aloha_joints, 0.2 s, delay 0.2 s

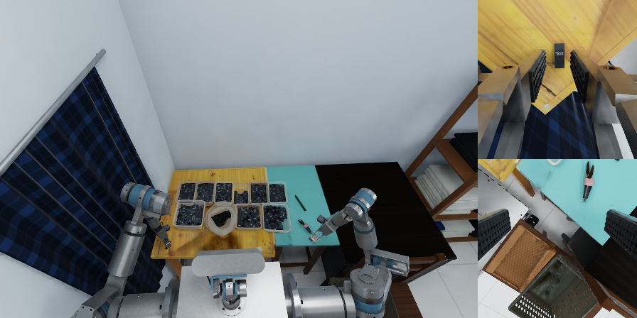R joints 143 -48 -95 -117 72 140 1, 343 -393 251, 23 7 -97, 62 -78 9, 92. L joints -34 109 -93 105 -26 19 55, 405 368 46, 0 0 -100, -74 -68 0, 26. Camera -129 -25 1336, 66 -1 -75, -4 -100 -1
[-0.600, 1.905, -1.620, 1.832, -0.457, 0.338, 0.964, 0.28, 2.503, -0.844, -1.651, -2.036, 1.261, 2.449, 0.024, 0.99]

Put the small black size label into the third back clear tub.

[-0.538, 1.890, -1.627, 1.810, -0.403, 0.295, 0.886, 0.29, 2.503, -0.844, -1.651, -2.036, 1.261, 2.449, 0.024, 0.99]
